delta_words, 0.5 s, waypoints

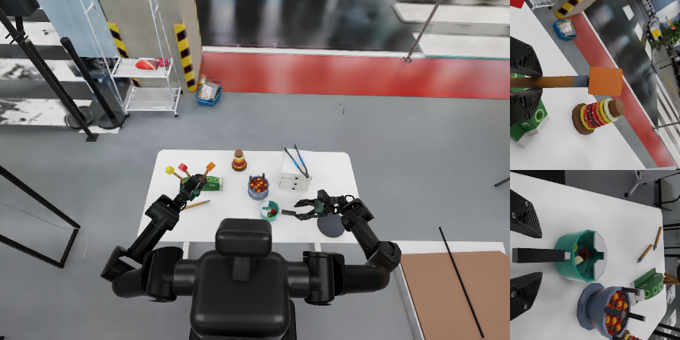R 234 1252 582, -81 57 13, 16 0 99, 44. L -242 1188 738, 31 45 84, 80 35 -49, 14. Camera 1339, 2 83 55, 100 -2 0

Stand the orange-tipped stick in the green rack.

R right 0 tipaway 0 open 1 L left 22 up 22 away 30 tipaway 13 ccw 19 tipright 18 close 14
